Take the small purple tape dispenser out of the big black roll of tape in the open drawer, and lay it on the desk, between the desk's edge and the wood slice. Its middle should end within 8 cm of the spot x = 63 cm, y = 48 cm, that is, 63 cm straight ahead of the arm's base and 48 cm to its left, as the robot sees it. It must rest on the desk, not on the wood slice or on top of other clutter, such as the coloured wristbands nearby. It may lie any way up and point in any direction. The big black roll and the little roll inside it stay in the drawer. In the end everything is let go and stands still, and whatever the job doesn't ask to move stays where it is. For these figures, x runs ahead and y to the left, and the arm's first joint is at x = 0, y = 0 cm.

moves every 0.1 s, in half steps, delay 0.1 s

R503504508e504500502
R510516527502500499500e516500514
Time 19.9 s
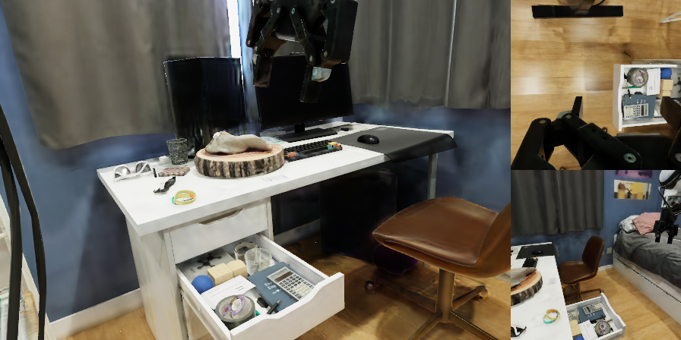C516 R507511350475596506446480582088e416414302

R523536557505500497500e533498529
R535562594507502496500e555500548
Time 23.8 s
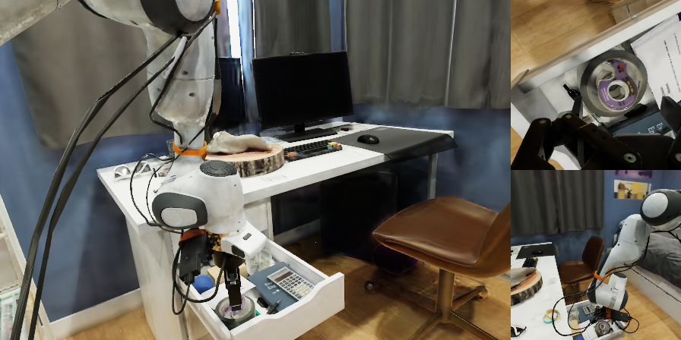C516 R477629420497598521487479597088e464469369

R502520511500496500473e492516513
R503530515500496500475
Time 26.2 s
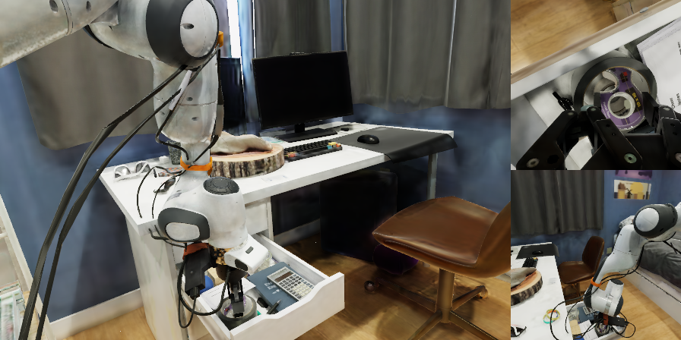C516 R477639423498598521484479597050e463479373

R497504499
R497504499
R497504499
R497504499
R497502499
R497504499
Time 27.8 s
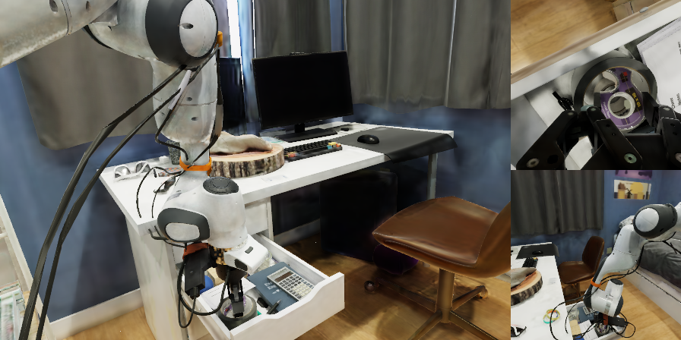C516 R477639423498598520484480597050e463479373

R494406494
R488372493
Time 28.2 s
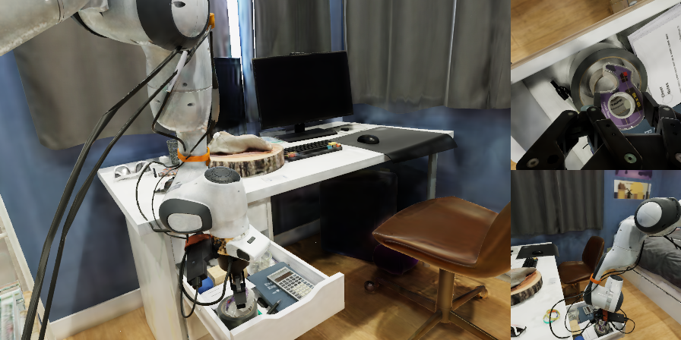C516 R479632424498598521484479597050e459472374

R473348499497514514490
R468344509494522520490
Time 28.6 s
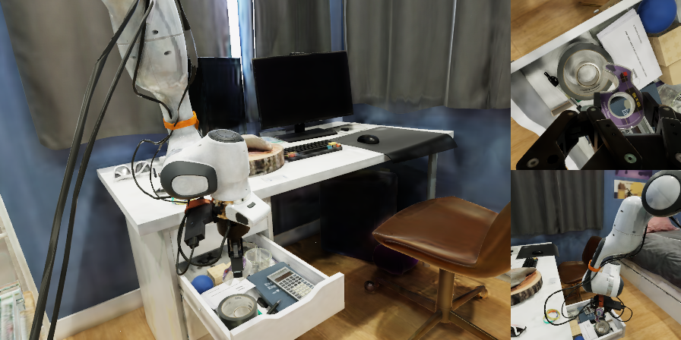C516 R479610430492598520494480598050e444453372

R469336551493538538490
R471346562492542539490
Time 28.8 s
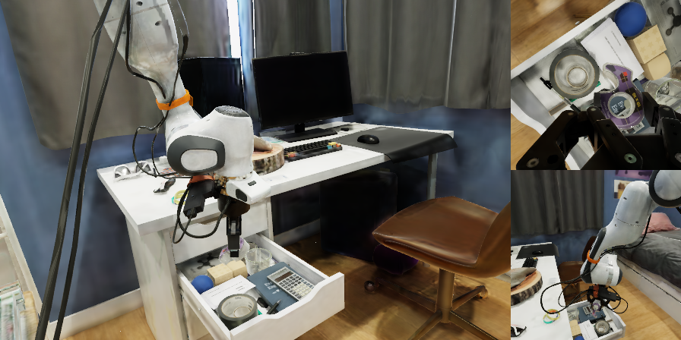C516 R478602434488597519501481598050e439448370

R474356574493542540490
R478368588492540539490
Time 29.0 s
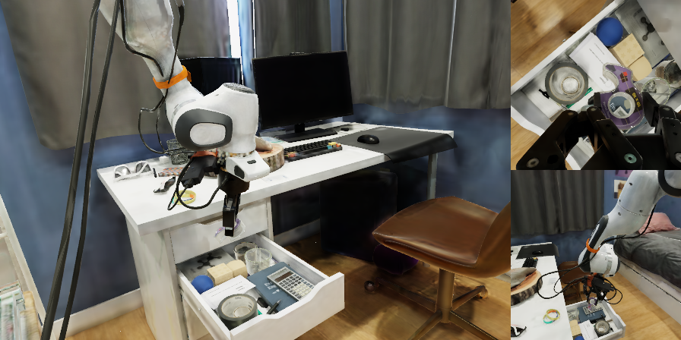C516 R476590439481596519513483598050e437443367

R479376600493538538490
R480392599495532532490
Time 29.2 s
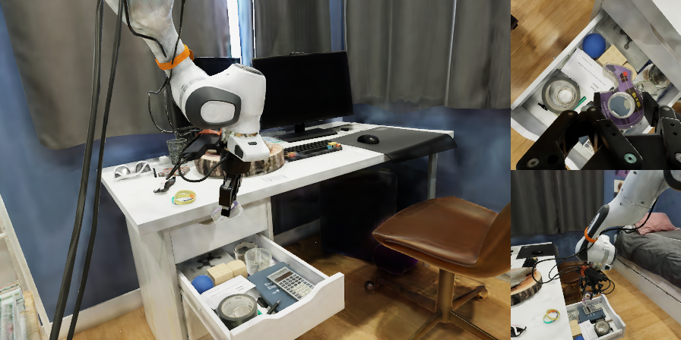C516 R475581446474594520525487596050e436441365

R482404593494526528490
R483428573494518520490
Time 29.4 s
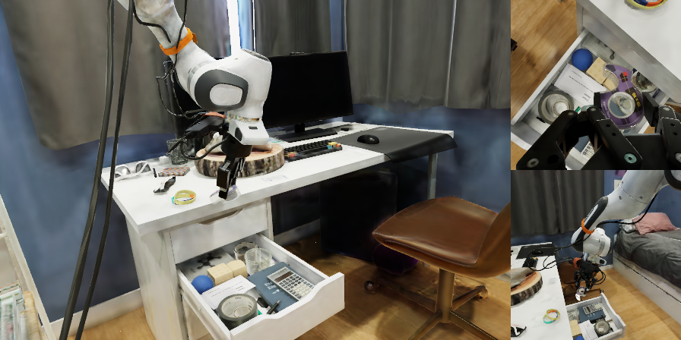C516 R475572454469592522533490594050e436440365

R488448555495514515490
R493474533497508509490
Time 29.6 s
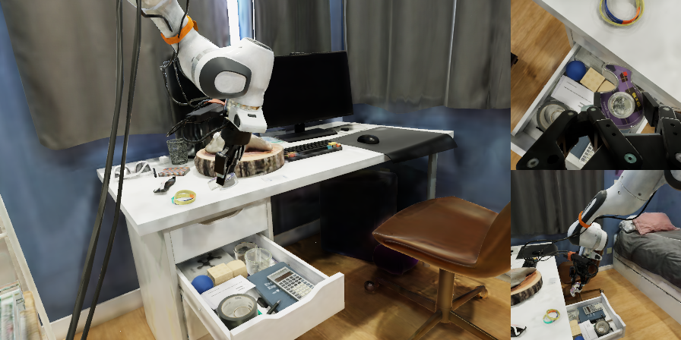C516 R473565461465591523539492592050e436440365

R494492516497504507490
R494502506496502505490
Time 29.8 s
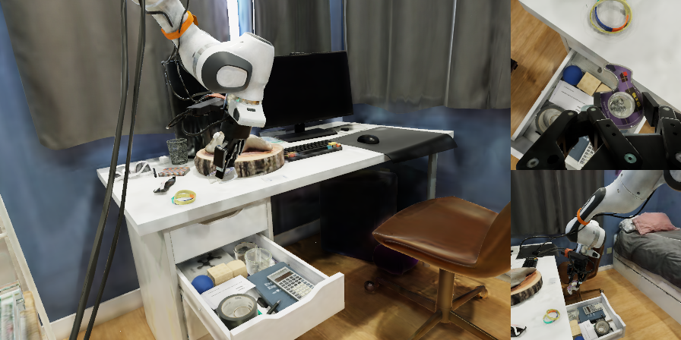C516 R473564462465591523540492591050e436441365

R495502503
R494498502
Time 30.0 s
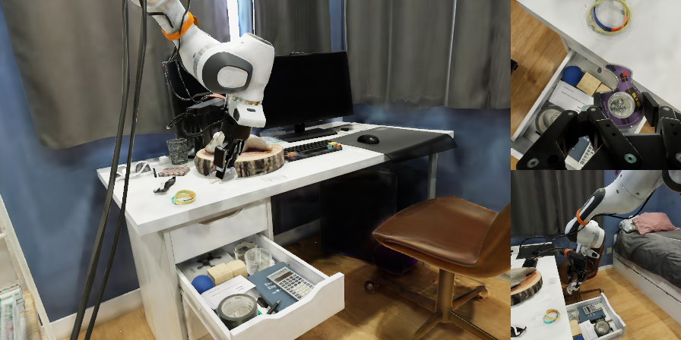C516 R473564462465591522540493591050e436441366

R495496503
R497494502
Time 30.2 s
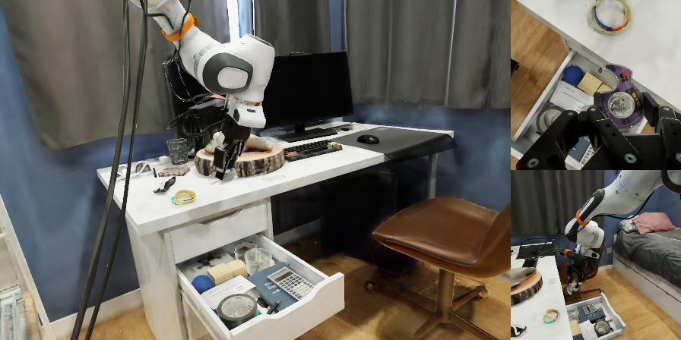C516 R473565462464591522541494591050e436441366

R498496501
hold
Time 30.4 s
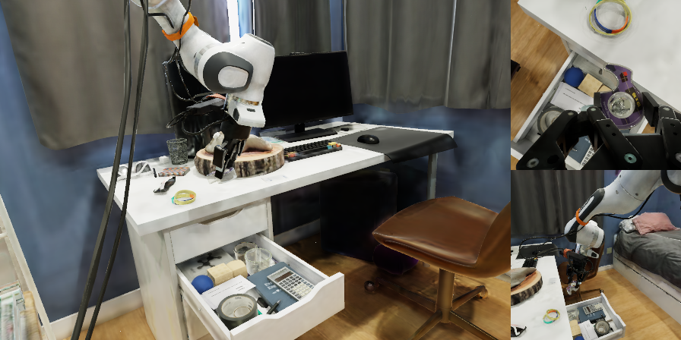C516 R473564463464591522541495591050e437442366

hold
hold
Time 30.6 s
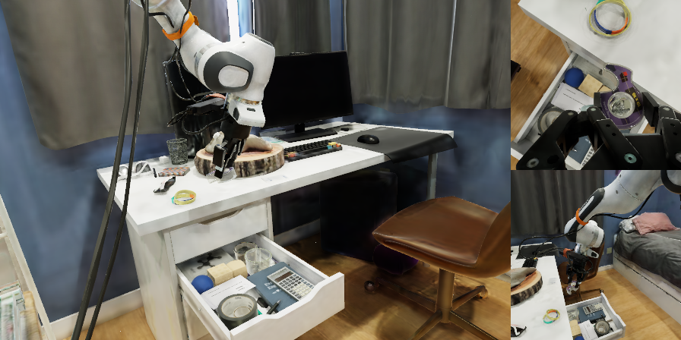C516 R473564463463591521541495591050e437442366

hold
hold
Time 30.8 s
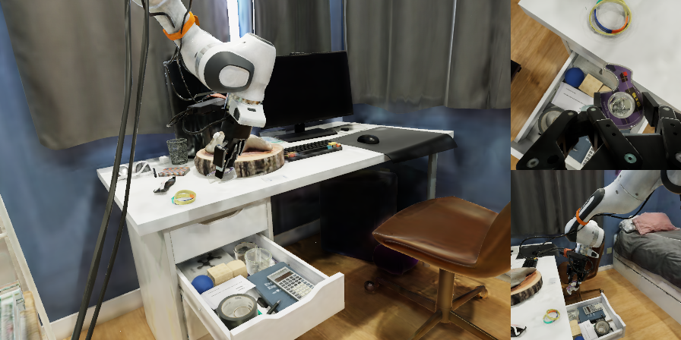C516 R473564462463591521541495591050e437442366

R494504530500504504490
R490508559500508507490
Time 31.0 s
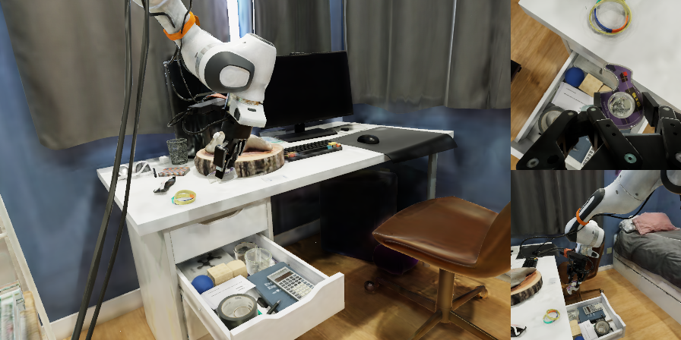C516 R473564463463590521541495591050e437442366

R491514585499516513490
R492520601498522518490
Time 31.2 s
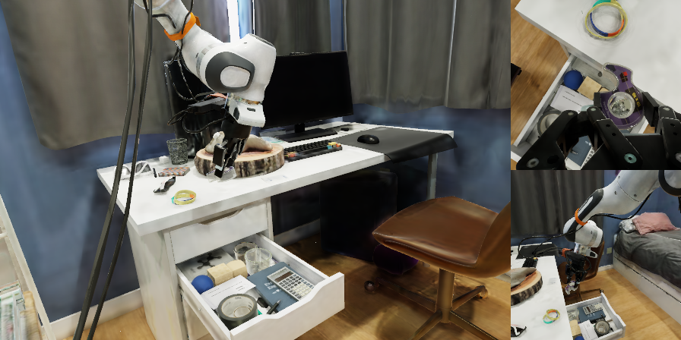C516 R472564466462590522543496590050e437444368

R493526610497526521490
R495522591499520517490
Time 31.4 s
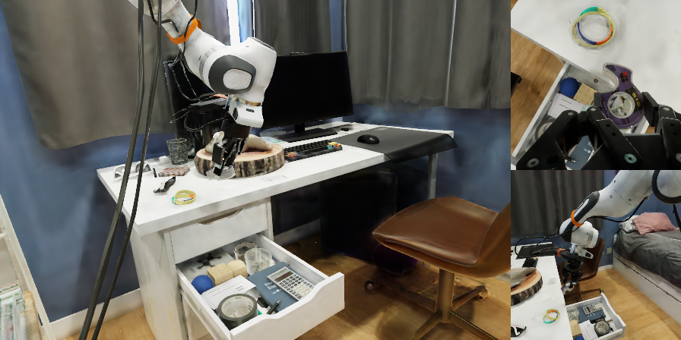C516 R471565472460589522548500588050e439448370

R496528593501520516490
R494530597501520516490
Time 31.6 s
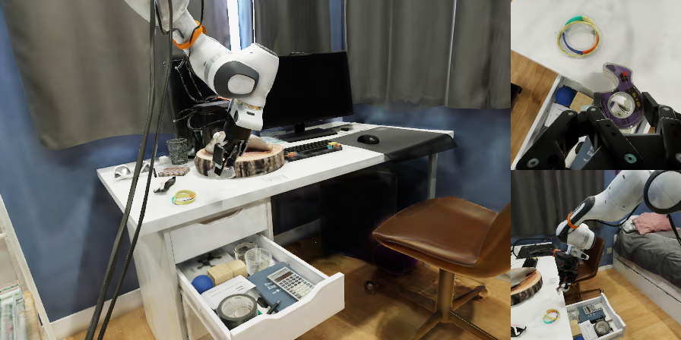C516 R471567478458588523552503585050e440453374

R493532603499520517490
R493528588501516513490
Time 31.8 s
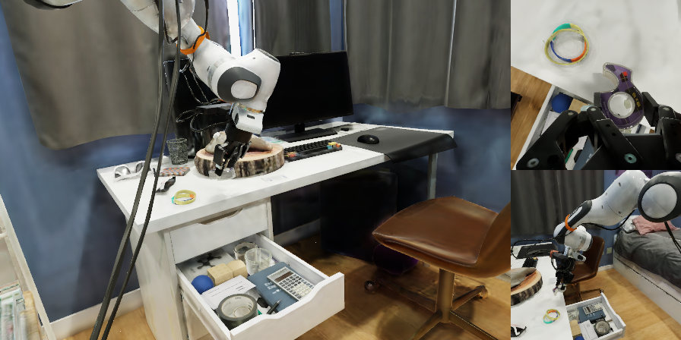C516 R471569483456587524556505583050e442458376

R495536577502510511490
R495538565504506507490
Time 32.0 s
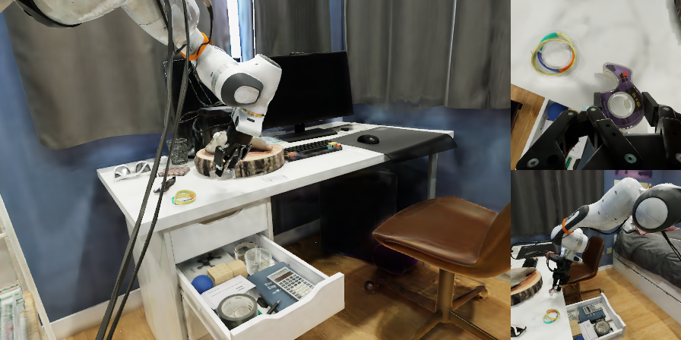C516 R470571488455586525558507581050e443464379

R494538557504504507490
R494530549506504506490
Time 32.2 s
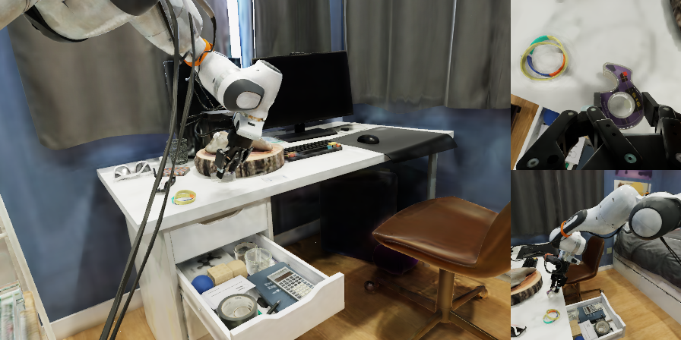C516 R470574491454585525559508580050e444469380

R493526540505502504490
R494522535505502504490
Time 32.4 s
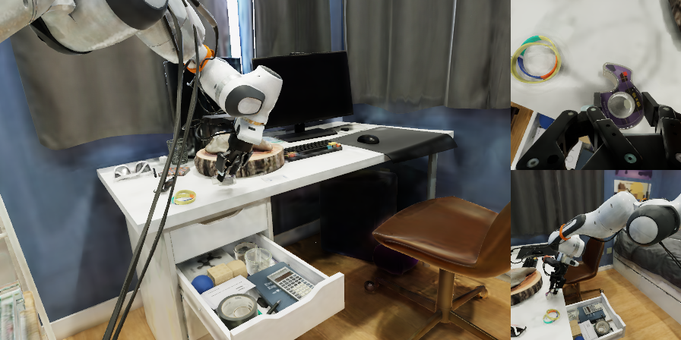C516 R470577493454585525559508580050e445473382

R494518528505502504490
R493516526505502504490
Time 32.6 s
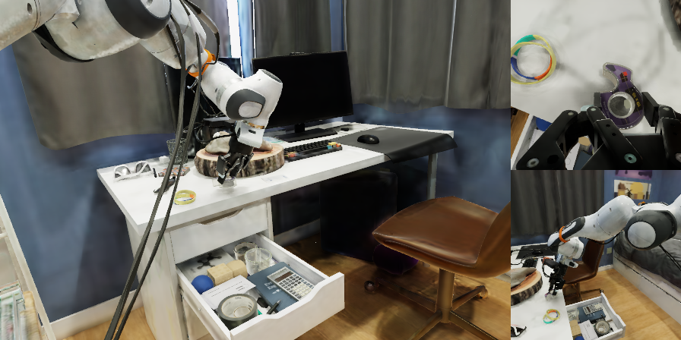C516 R470579495454585525559508580050e445476382

R493510522505502504490
R493508519505502504490
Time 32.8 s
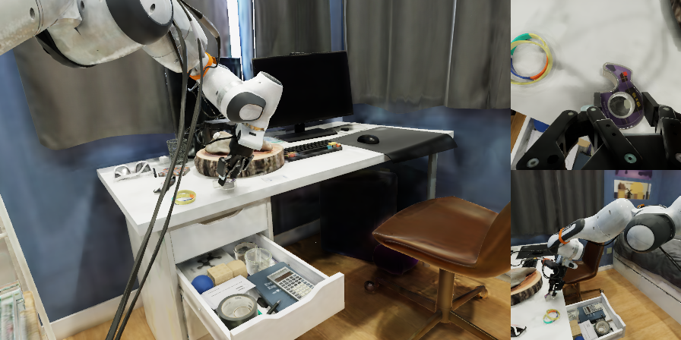C516 R470581495454585525559508580050e445478383

R493508519505502504490
R492508517505502504490
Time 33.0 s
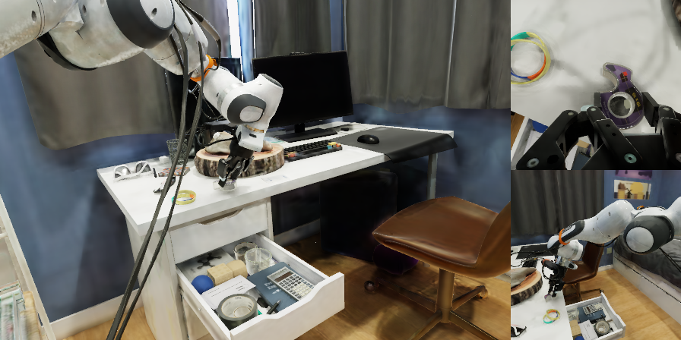C516 R470582496454585525559508580050e446479383

R492506517505502504490
R492502517505502504490
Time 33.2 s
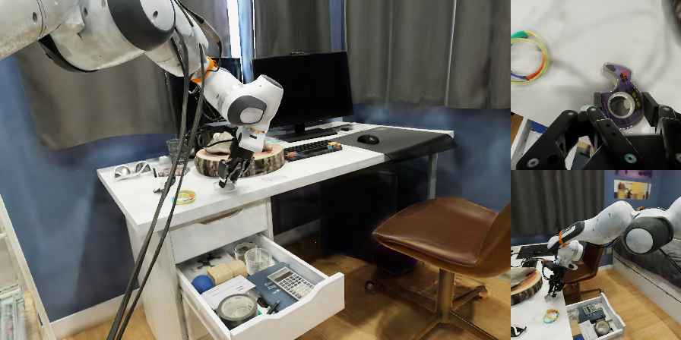C516 R470582496454585525559508580050e446480383

R491502515505502504490
R491502515
